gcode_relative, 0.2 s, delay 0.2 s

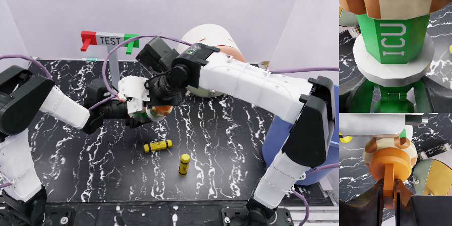R 267 -39 211, 47 27 -84, 85 12 51, 9. L 325 6 98, 21 -96 -19, -87 -10 -48, 46. Camera -254 -10 708, 69 -6 -72, -2 -100 6

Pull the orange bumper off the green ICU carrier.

T1 G91 G1 X-0.7 Y-0.4 Z1.4 A0.0 B0.0 C0.0 S0.0
T2 G91 G1 X-0.5 Y-0.7 Z0.0 A0.0 B0.0 C0.0 S35.3
